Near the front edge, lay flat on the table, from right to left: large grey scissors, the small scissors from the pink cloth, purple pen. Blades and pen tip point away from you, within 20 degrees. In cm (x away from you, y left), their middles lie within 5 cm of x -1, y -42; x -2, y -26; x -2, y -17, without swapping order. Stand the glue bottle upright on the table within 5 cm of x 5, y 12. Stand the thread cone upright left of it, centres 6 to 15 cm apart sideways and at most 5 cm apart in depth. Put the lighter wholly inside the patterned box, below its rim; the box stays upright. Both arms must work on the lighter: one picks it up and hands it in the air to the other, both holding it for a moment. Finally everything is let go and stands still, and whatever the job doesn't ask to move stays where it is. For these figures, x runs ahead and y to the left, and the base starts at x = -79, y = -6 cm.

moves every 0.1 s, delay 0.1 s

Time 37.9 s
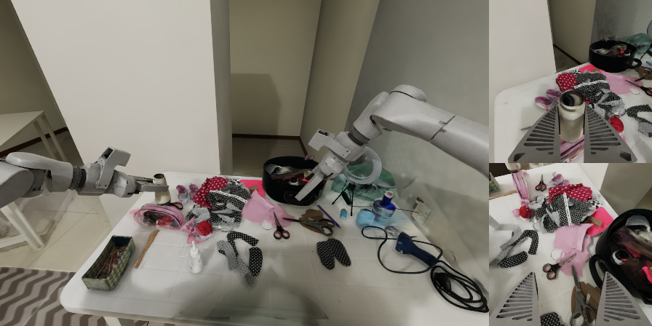C529 R549606393459588523548500588119e608550300 L423605394549557566580499440046e379556253 E500530

L509506472499504500490
L509508471499504500490
L509503467500505500490
L509505470499505500490
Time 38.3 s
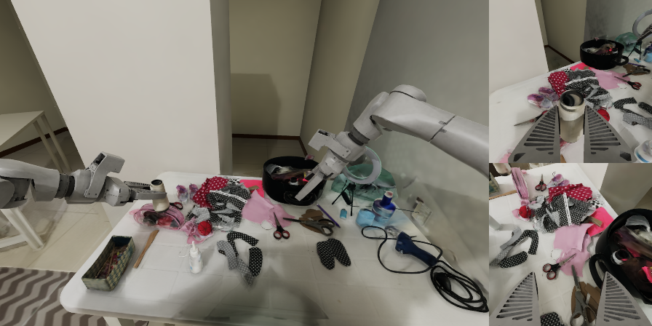C529 R549606393459588523548500588119e608550300 L426604382553557563577500436046e378556244 E500530

L509507469499505500490
L508503466500505500490e504507474
L509505465499505500490e505507474
L510506465499504500490
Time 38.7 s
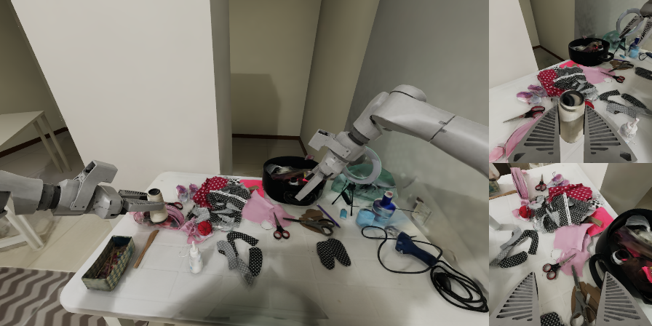C529 R549606393459588523548500588119e608550300 L430605368558557558571500430046e379557234 E500530

L510506463499505500490
L510507462499506500490
L506506476500503500490
L505515480500502500490
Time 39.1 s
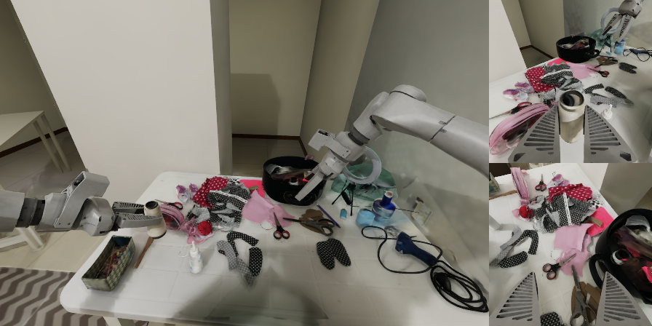C529 R549606393459588523548500588119e608550300 L433606356561557554567499426046e381557224 E500530

L505522477500503500490
L506526474500504500490
L504531483
L503535491
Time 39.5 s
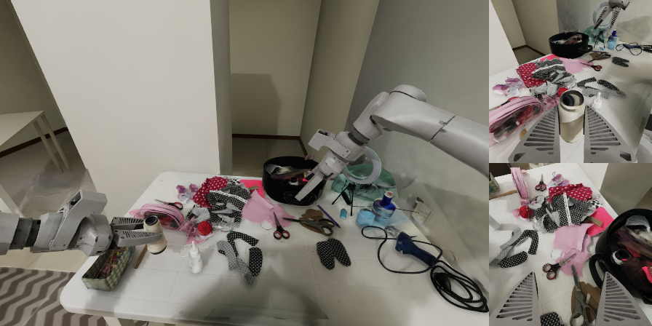C529 R549606393459588523548500588119e608550300 L434614348563557552564500423046e382559219 E500530

L500531496
L499523499e500501501
L499519500e499499502
L499516499
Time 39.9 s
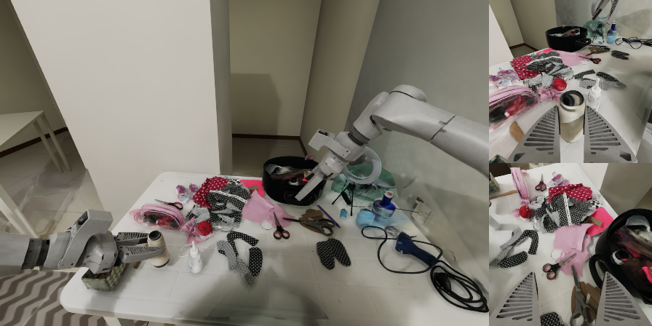C529 R549606393459588523548500588119e608550300 L435625347563557552564499423046e384561218 E500530

L499513500
L499512500
L499510501
L499508501
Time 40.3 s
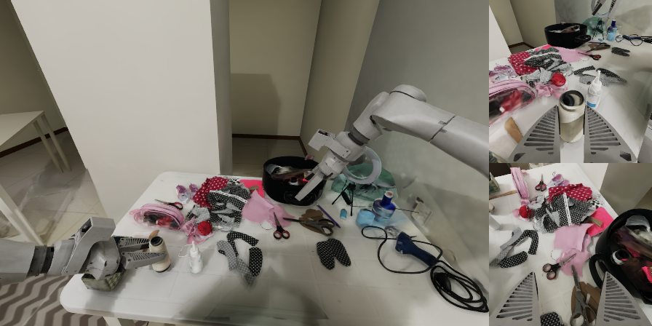C529 R549606393459588523548500588119e608550300 L435630346563558552564499423046e384561218 E500530

L499504501
L500504501
L500506501
L499507501
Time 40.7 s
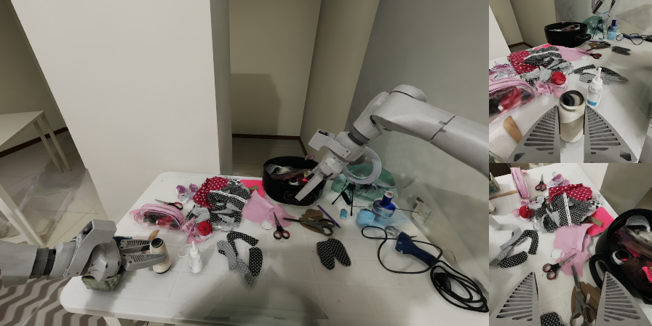C529 R549606393459588523548500588119e608550300 L435632346563558552564499423046e384562219 E500530

L499506501
L499504501
hold
hold
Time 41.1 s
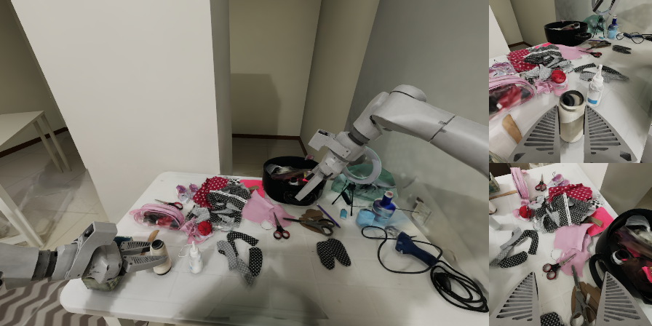C529 R549606393459588523548500588119e608550300 L435633346563557552564499423046e384562219 E500530

hold
hold
hold
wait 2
R500500500500500500460 L500500500500500500535
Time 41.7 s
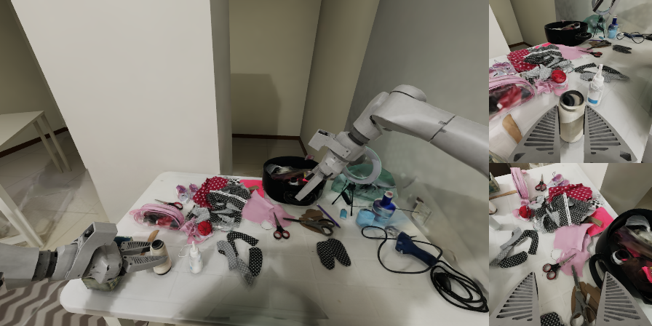C529 R549606393459588523548500588119e608550300 L435634346563557552564499423046e384562219 E500530

R500500500500500500460 L500500500500500500535
R500500500500500500460 L500500500500500500525
R500500500500500500480 L500500500500500500506
R500500500500500500489
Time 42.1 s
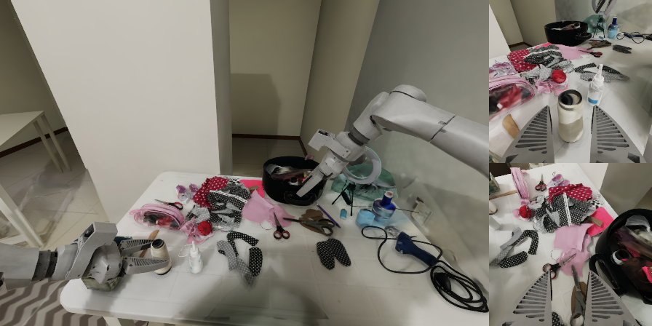C529 R549606393459588523548500588060e608550300 L435634347563557552564499423078e384562219 E500530

hold
hold
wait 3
R504506500498498497500 L496496496
R509512500497497495500 L492492492
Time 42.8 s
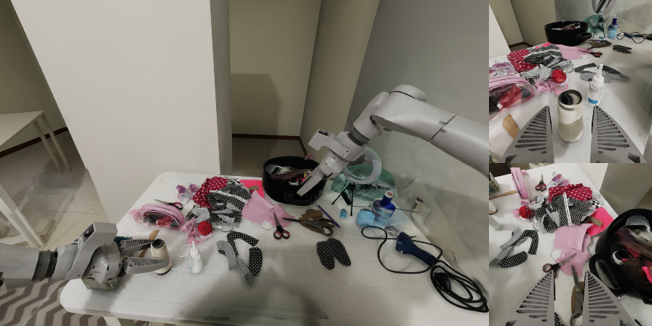C529 R550607393459589522548500588053e607550301 L434633346563557552564500423079e384562218 E500530

R514518502497495492500 L485485486
R518524502496493489500e493484512 L482480481
R510514502497495493500e497482510 L489488486
R511506509499496494500 L491486486
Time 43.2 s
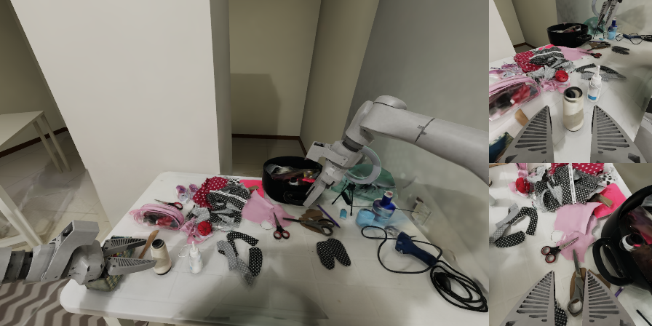C529 R556618391469594513541501591053e605547304 L428628342563558553564500423079e384559214 E500530

R517516507498494491500 L487478485e495480490
R514519502497494491500 L488480486e494478491
R510515502497495492500e491489510 L492485487
R509514502498496493500e493487509 L494484490
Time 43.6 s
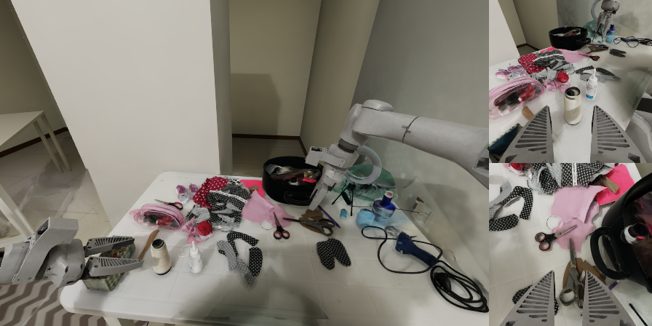C529 R562625392480598507535501594053e602544307 L422620338563557553564500423079e383553210 E500530

R507505507500496495500 L496485492
R505504505500497496500 L497489493e495484498
R505507502499498496500 L498491495e494482500
R503504501e498490504 L498496496
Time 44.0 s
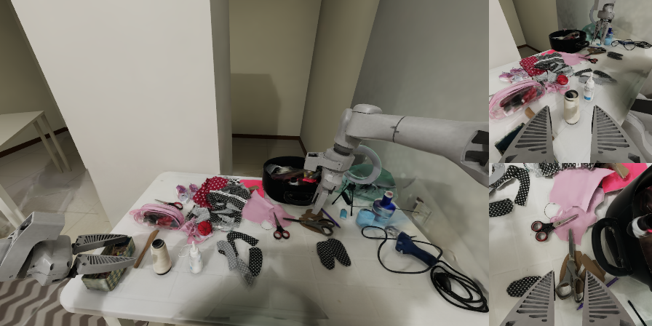C529 R566629393487599504531500595053e599541310 L420614335563557552564500423079e383548208 E500530

R502503500500498498500e500487503 L498496497
R503498505 L499494498
R502501504500499498500 L500494498e496488502
R502505501 L500494497e495485502
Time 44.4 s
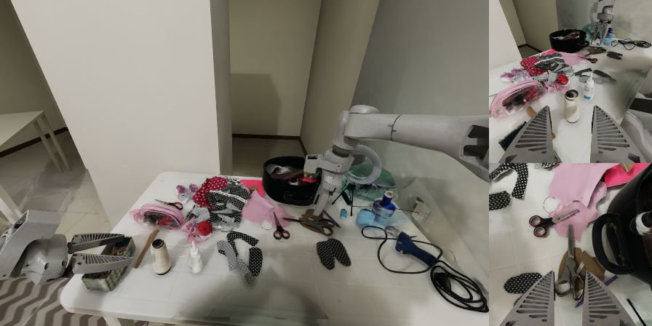C529 R567630393489599503530500596053e599538311 L419613334563557553564500423079e382546207 E500530

R502504500499498498500e497492504 L499496497
R504504500499498498500e498490503 L499495498
R501498505 L499495499
R499498504 L500498499
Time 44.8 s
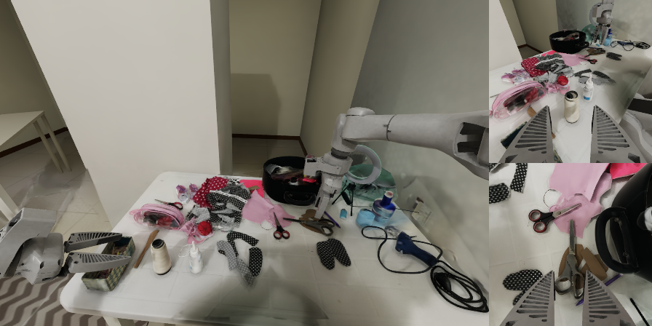C529 R568633392492600501528501596053e598537312 L419611334563557553564500423079e381542207 E500530

L501499499e497494503
L501499499e497494503
hold
hold
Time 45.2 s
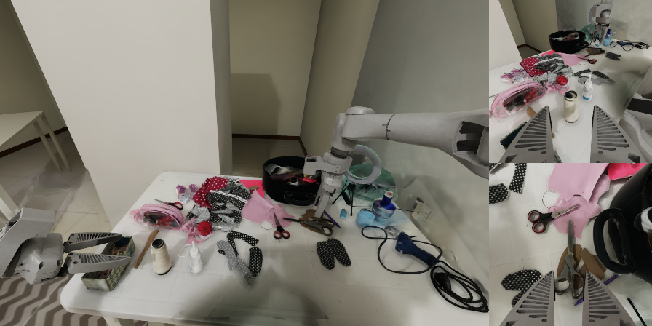C529 R568632393492600502528501596053e597537312 L419611333563558552564500423079e381541207 E500530

hold
hold
hold
hold
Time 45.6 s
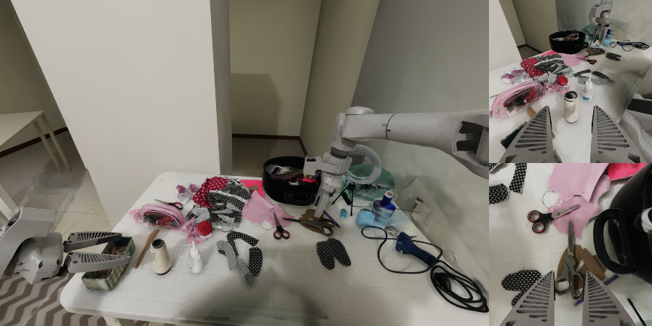C529 R568632393492600502528501596053e597537312 L419611333563557552564499423079e381541207 E500530

hold
R499505500
R498511501
R497522499
R496526499
R495524498
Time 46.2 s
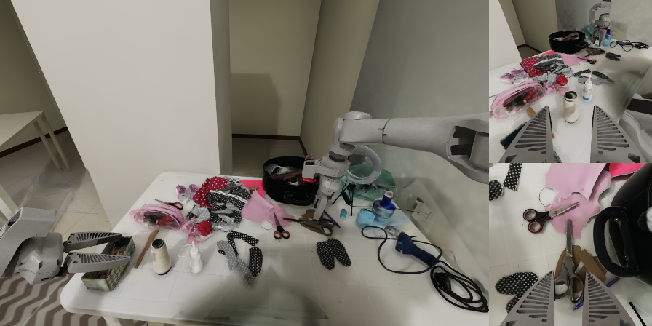C529 R568639394492600502528500596053e596539313 L419611333563557552564499423079e381540207 E500530

R496520499e496504501
R497516499e497501501
R499509502
R498507501
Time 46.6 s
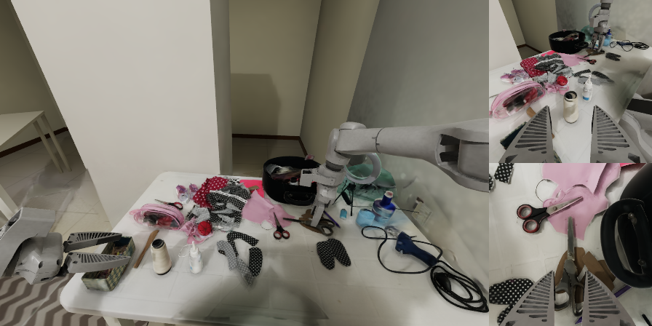C529 R566645394492600502528500596053e594541313 L419611333563557552564499423079e381540207 E500530

R499509499
R499508498
R499508498
R499508499
